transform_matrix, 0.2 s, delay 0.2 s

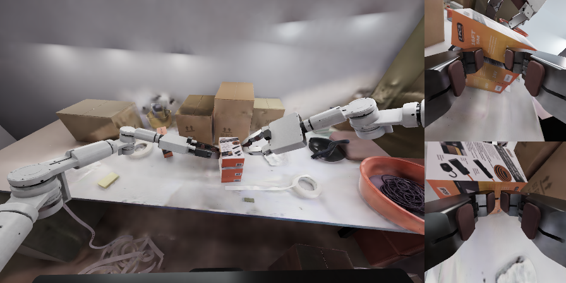R 617 -153 147, 35 67 -65, 94 -23 26, 24. L 595 -21 138, -6 -95 -29, -93 -5 37, 51. Base. Camera 56 2 638, 79 1 -62, -1 -100 -2
right matrix: -0.027 0.936 0.350 0.617 0.705 -0.231 0.671 -0.153 0.709 0.265 -0.654 0.147; gripper: 0.024
left matrix: 0.364 -0.929 -0.063 0.595 -0.297 -0.051 -0.953 -0.021 0.883 0.366 -0.295 0.138; gripper: 0.051
base: 0.000 0.000 0.000

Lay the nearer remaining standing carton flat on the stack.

right matrix: -0.024 0.937 0.348 0.616 0.705 -0.231 0.671 -0.153 0.709 0.262 -0.655 0.137
left matrix: 0.371 -0.927 -0.061 0.592 -0.273 -0.046 -0.961 -0.022 0.888 0.373 -0.270 0.123; gripper: 0.050
base: 0.000 0.000 0.001
